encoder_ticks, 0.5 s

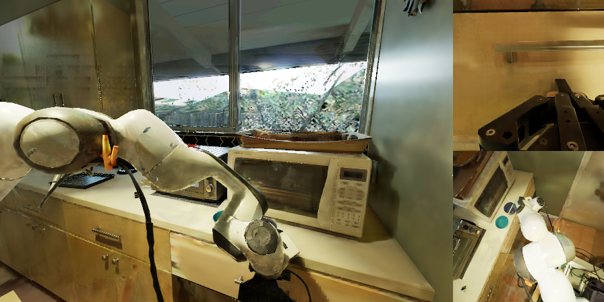R joints -44 42 0 -98 66 149 -107, 567 -468 -85, 58 8 -81, -13 99 1, 0. Camera 33 -602 431, 86 49 -17, 49 -87 0
1551,2529,2047,935,2794,3741,832,0

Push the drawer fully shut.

1528,2469,2045,866,2796,3732,807,40
